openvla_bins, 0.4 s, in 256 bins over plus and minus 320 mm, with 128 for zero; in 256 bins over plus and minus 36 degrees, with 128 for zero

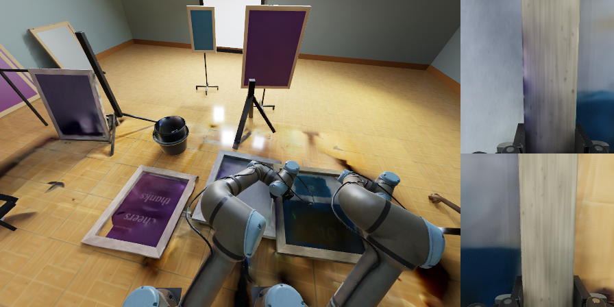R 758 339 1084, -2 71 71, 99 11 -8, 46. L 297 288 1115, -2 71 70, 99 10 -8, 46. Camera 1145, 2 -70 -71

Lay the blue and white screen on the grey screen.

119 126 130 128 129 130 18 119 125 130 128 128 128 16
